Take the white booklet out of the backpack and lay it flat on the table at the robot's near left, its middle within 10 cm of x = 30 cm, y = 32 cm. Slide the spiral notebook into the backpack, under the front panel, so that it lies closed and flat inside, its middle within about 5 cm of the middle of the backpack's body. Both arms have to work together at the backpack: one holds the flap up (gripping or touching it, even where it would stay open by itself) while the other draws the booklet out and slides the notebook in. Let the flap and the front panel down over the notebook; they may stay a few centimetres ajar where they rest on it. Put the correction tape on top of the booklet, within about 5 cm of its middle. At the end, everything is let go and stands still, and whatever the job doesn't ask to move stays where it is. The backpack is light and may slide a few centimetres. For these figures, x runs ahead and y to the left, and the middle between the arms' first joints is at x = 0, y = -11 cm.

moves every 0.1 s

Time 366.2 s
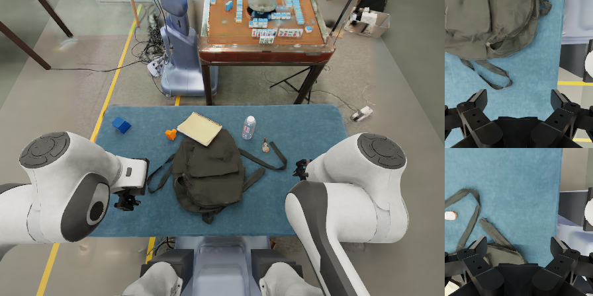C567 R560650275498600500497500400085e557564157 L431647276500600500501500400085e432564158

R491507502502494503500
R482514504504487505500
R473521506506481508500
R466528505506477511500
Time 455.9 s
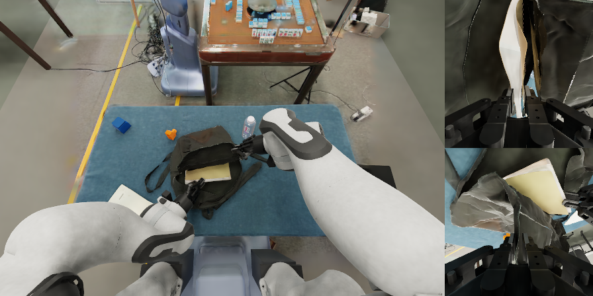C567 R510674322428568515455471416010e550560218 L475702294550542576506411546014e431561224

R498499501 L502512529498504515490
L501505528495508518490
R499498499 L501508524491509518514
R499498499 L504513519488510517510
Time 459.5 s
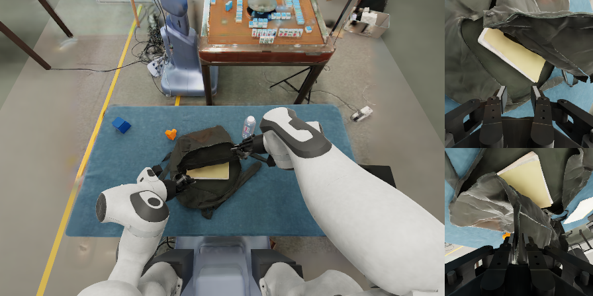C567 R510674322428567515455470416010e550560219 L465682287548581533565442548033e454560177

hold
L501502501
L501502501
L501502501
L501502501
L501502501
L501502501
L501502502
L501502502
L501501502
L501501502
L500501502
L500500503
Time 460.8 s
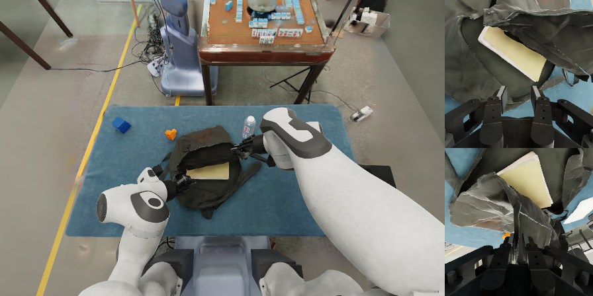C567 R510674322428567515455470416010e550560219 L465683287549581532565442548033e454560177

L500500503
L499500503
L498500502
L498500501
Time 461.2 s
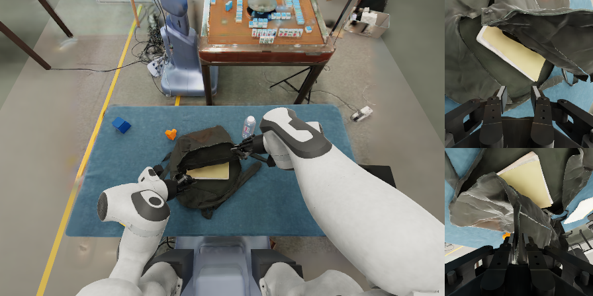C567 R510674322428567515455470416010e550560219 L466683287549581532565442548033e454560178

L497500501
L498500501
hold
hold
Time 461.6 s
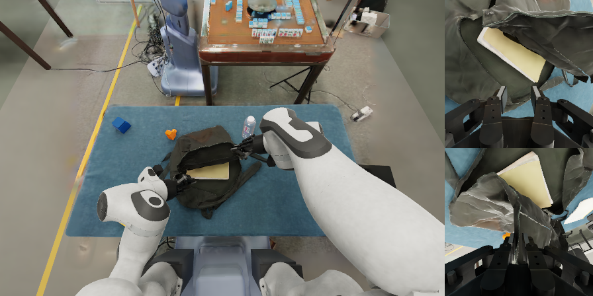C567 R510674322428567515455470416010e550560219 L465683287549581532565442549033e454560178

hold
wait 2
L510509503498494499466
L520519505496488499466
L531528508494482498469
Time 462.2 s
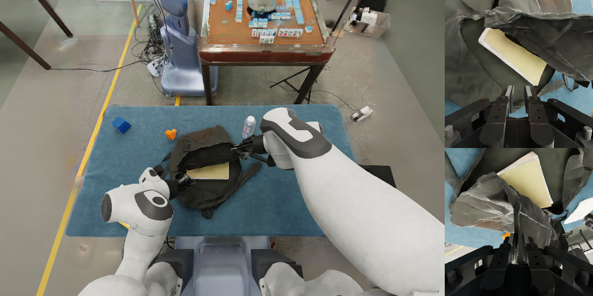C567 R510674322428567515455470416010e550560219 L466685289546582535562443553009e454559181

L539534508492480497484
L535529506492484497500
L535530507491483496500
L534531509491481496500
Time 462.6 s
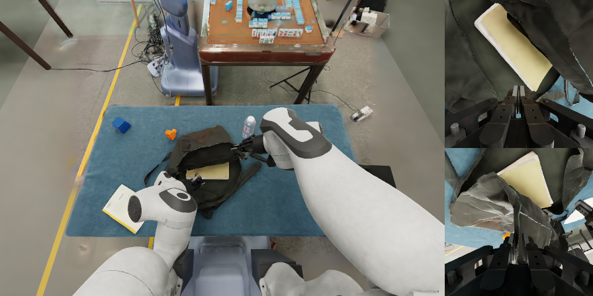C567 R510674322428567515455470416010e550560219 L476693290540584537551446567001e450558196

L528527508493483497499
L525527508494487497499
L519525507494490497499
L519532508494488497499
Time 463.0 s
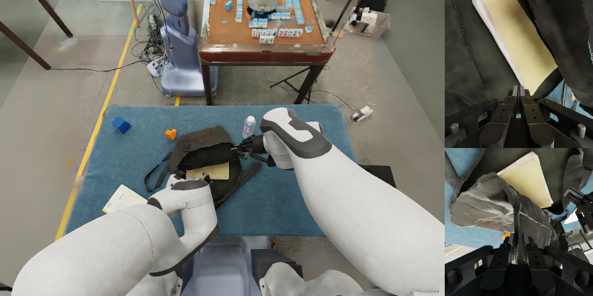C567 R510674322428567515455470416010e550560219 L483699293537584540539447575001e442559216

L516537506494489498499
L516542503495491499499
L514544501497494501499
L513541501499495500499e529519528
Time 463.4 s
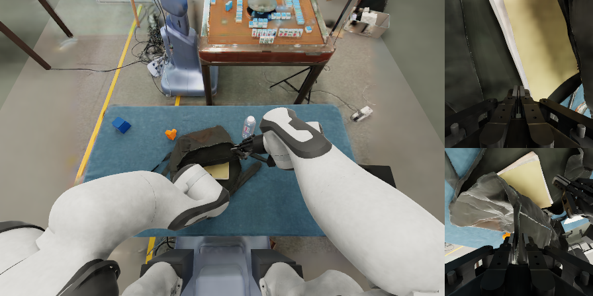C567 R510674322428567515455470416010e550560219 L485711294534585539531450581001e441565231

L510529508502496499499e527513516
L509517514505497497499
L509505519506498495499
L507497523507498494499
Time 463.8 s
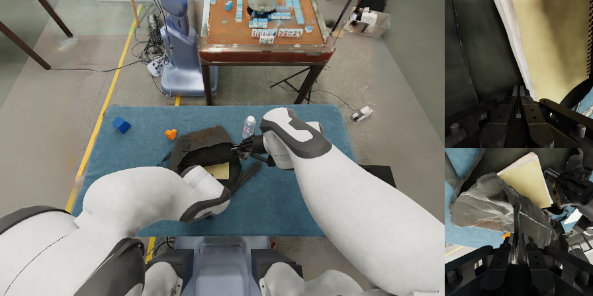C567 R510674322428567515455470416010e550560219 L487718297535584542529447580001e446568236

L505495519506499495499e508499496
L503491514504500496499e509497491
L504481500501502499499
L508471488498503501499
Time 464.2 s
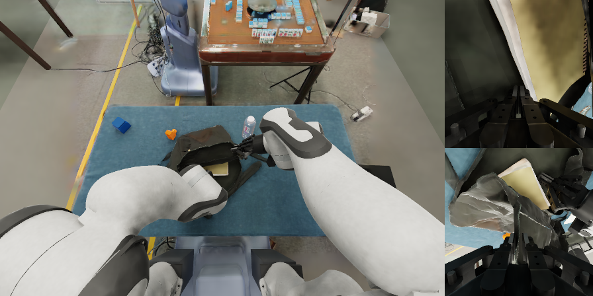C567 R510674322428567515455470416010e550560219 L485718301537582544528445579001e447569237

L502460481498506502499
L495451478499508502499
L480443476502512501499
L477452478504509500499
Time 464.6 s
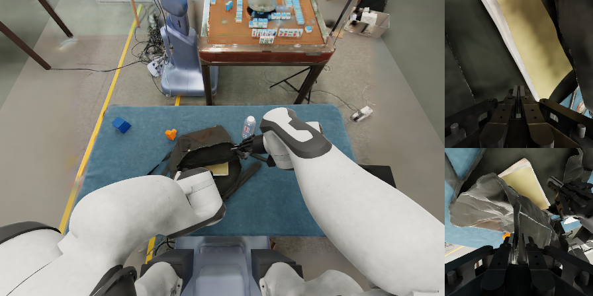C567 R510674322428567515455470416010e550560219 L484709297538585536538450578001e445564228

L463450475505512500499
L456448471506515500499
L451443467505519499499e479478387
L451443465505518499499
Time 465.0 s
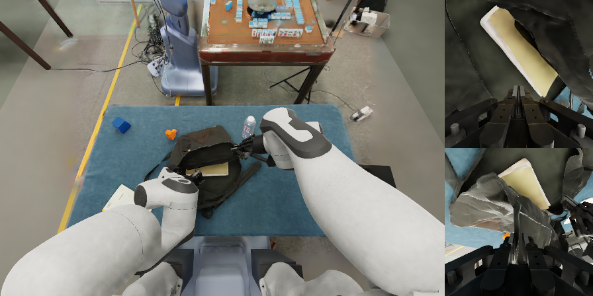C567 R510674322428567515455470416010e550560219 L474700295541585533550449570001e441558213

L455445464505516498499
L472459470505510497499
L487473476503505497499
L499485482502502498499
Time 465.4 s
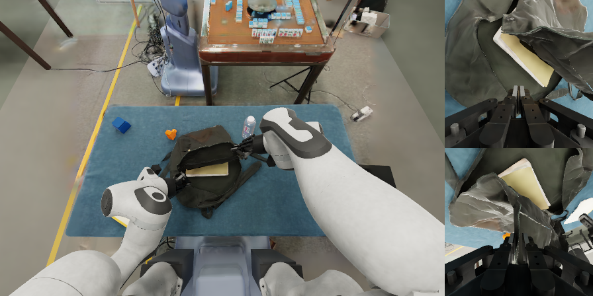C567 R510674322428567515455470416010e550560219 L462688289545584531558446561001e437556190

L505492486
L505494490
L506494490
L505494491
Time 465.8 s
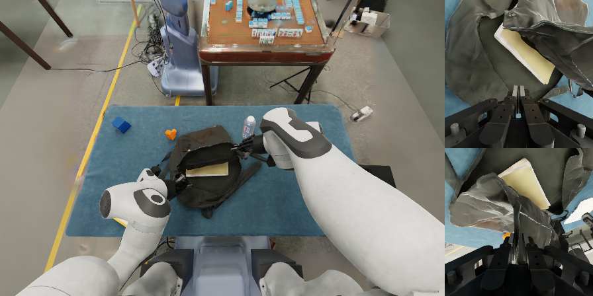C567 R510674322428567515455470416010e550560219 L462687288546584530559446561001e437556188

L504494493
L503495495
L502496497
hold
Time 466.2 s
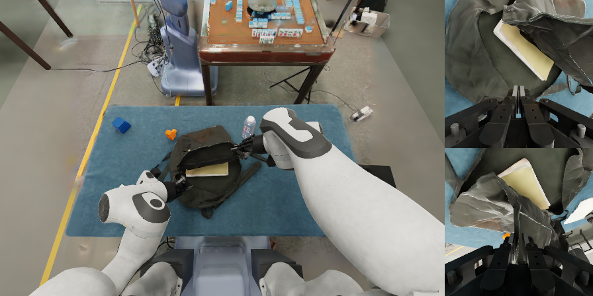C567 R510674322428567515455470416010e550560219 L463686286546583531558445560001e437556184

hold
L499502502
L499502502
L499502502
L499502502
L499502502
L499502502
L500502502
L500502502
L500502502
L500502502
L500502502
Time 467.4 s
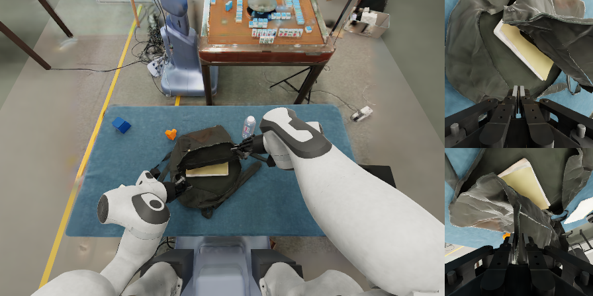C567 R510674322428567515455470416010e550560219 L463685286546583531558445560001e437556183

L501502502
L501501502
L500501502
hold
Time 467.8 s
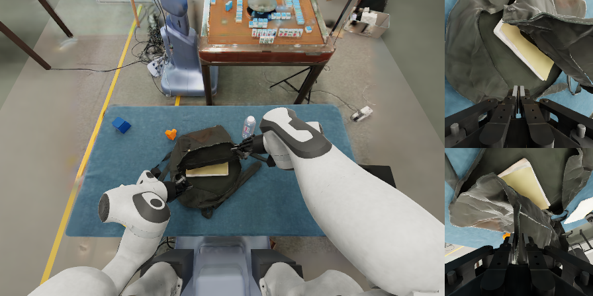C567 R510674322428567515455470416010e550560219 L463686286546583531558445560001e437556184

hold
hold
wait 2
L487491498
L474483496
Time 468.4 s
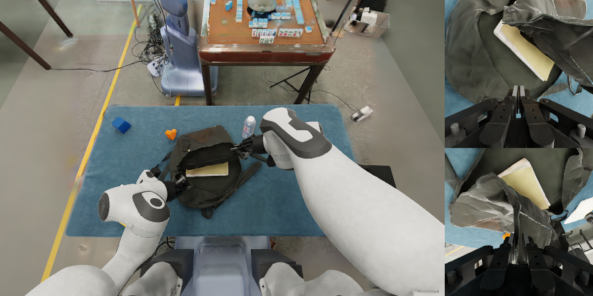C567 R510674322428567515455470416010e550560219 L463686286546583530559446560001e437556185

L474482496
L469474493
L467469489
L463466485
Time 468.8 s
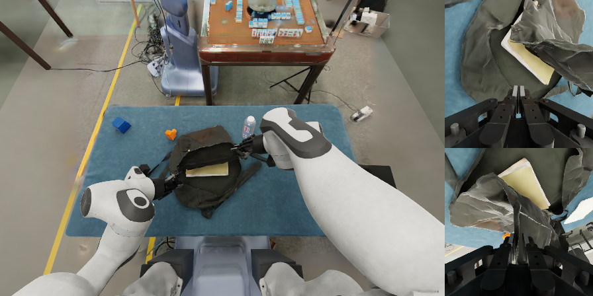C567 R510674322428567515455470416010e550560219 L453681287546584529560446560001e436557180

L471471485501498499499
R502505493501497500490 L469473485
R503510485502495500490 L468475486
R505514478503493500490 L463474487e521512468
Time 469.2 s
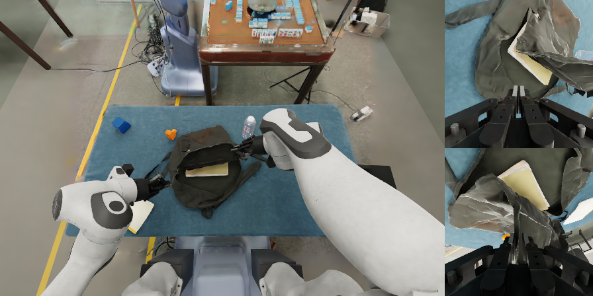C567 R510675320428568514456470415010e550560219 L442674285547583529560446559001e438559171

R505513480504493500490 L471479489e520511474
R506513479505492499490 L469478492501498501499
R507513478506491500490 L466478494
R508515475507490500490 L461476495500500502499
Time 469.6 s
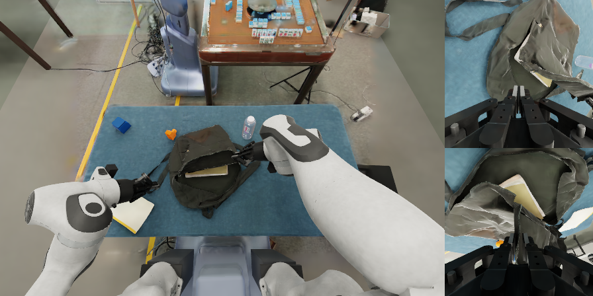C567 R511680315428568511461472412010e550560219 L432670284546584530559446561001e441560169

R507511479506492500490 L469480496
R507513478506493501490 L468480497501501501499
R507515478507493501490 L466482498500502502499
R508517476508493501490 L460483498500502502499
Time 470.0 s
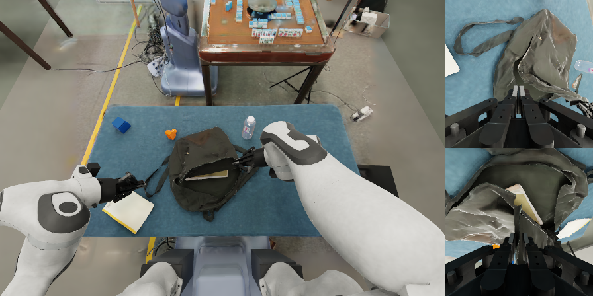C567 R512684309428568508466475409010e550560219 L421664284545584530560447560001e442560169

R507514481506494501490 L469487499
R507515482507493501514 L467489501499502501499
R507515484509492500510 L465490502498502502499
R507518483510491500510 L459489504498502502499
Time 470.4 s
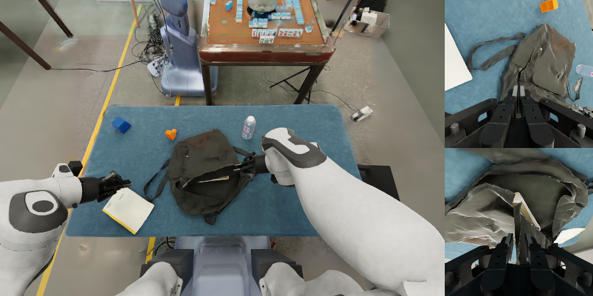C567 R513689303427568507473480406019e550560219 L410660284543585530561448559001e441559172

R506515487508493500500 L467491504498502501499
R505513492509492499525 L465490504498502501499
R505511497511491499526 L464490503498503501499
R504511499512489498525 L459488504498503502499
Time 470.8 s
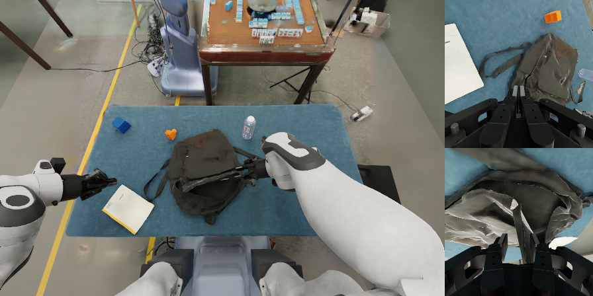C567 R514691300427568505480486403032e550560219 L401658285542586529563450559001e439558176

R504511500510491498514 L468489503498502501499
R504512500510490498500 L466489504498502501499
R504513500511488497500 L465488504498503501499
R504514500512487497500 L460487504498503502499
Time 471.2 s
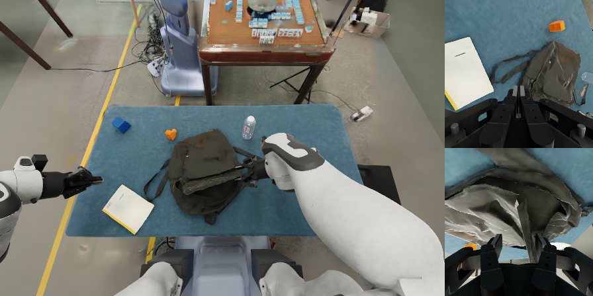C567 R513692299427568505490496401046e550560219 L388654286540587528564451559001e435556182

R505514500509489497500 L469489504498503501499
R505515500509489497514 L467488504498502501499
R506515500510487497514 L466488505498503501499
R505516499511485496514 L460486505498503502499
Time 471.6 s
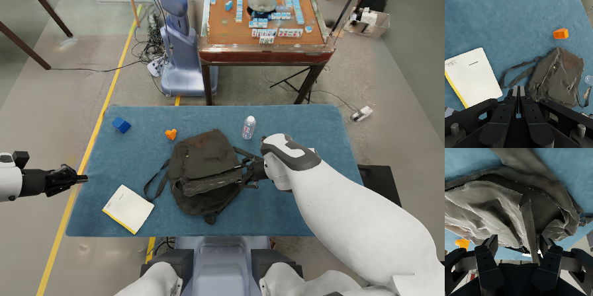C567 R513693298428569504499504400057e549560219 L378652287539588527566453559001e431556187

R506514500509488497500 L469488504498503501499
R505514500509487497500 L467487505498502501499
R505514499510486497500 L465487506498503501499
R505515499511484497500 L460484506499503501499
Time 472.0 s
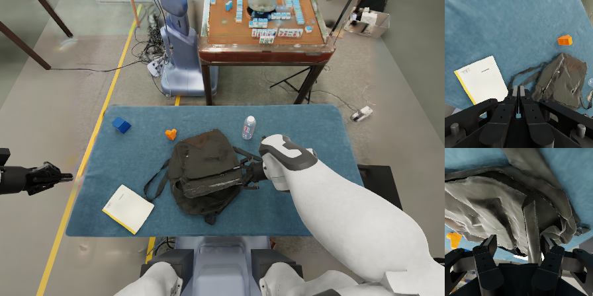C567 R512694297428569502511514402060e548560220 L365648287538589525567455559001e426556193

R506514499508487497500 L469487505499503501499
R505514499508487497500 L467487506499503501499
R505514499509486497500 L466486506498503501499
R504515499511484497500 L461484507498503502499
